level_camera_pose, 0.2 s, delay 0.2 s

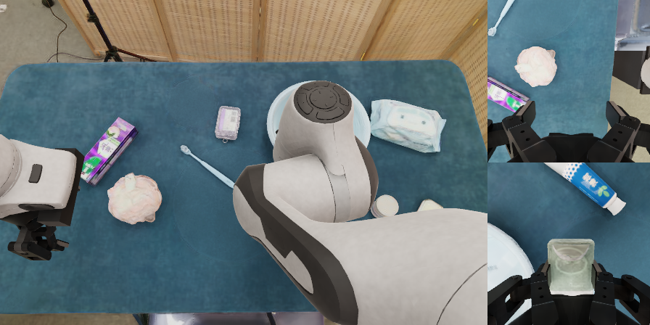R 92 661 215, -1 100 1, -73 0 -68, 44. L -283 513 112, -1 100 -3, 0 -3 -100, 85. Camera 807, 0 93 37, 100 0 0
R523665304499600501427500432044 L429628278499600497500497400085

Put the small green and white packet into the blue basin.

R535666320500600500436500424004
